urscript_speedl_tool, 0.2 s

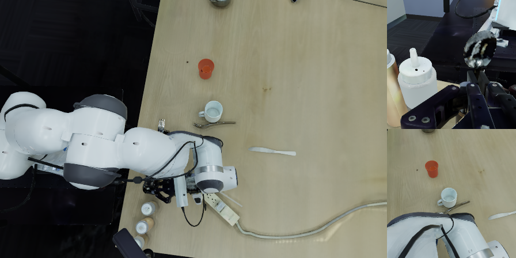R -173 1028 22, -95 30 -12, -13 0 99, 9. Camera 1166, 0 97 24, 100 0 0

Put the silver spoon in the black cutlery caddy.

speedl(in_tool([0.003, -0.003, -0.002, 0.00, 0.00, 0.00]), a=5)
rq_move(116)
